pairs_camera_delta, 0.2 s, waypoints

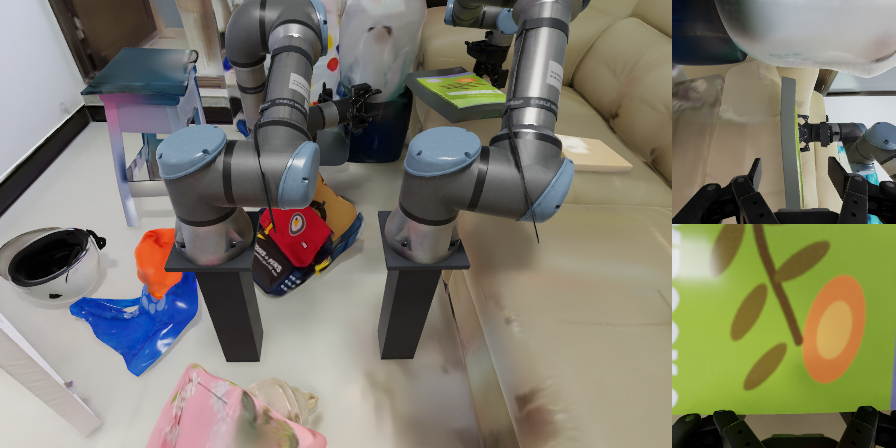R 521 -461 1350, -2 73 69, -30 -66 69, 88. L 136 -393 1241, 87 -33 38, 3 -72 -69, 74. Camera 589, 2 -73 -69

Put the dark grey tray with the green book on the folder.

R: position x=-2 y=-21 z=-20 rotation rx=+0.2 ry=+0.0 rz=+0.1 | L: position x=+114 y=-9 z=+18 rotation rx=-0.6 ry=+7.9 rz=+7.2
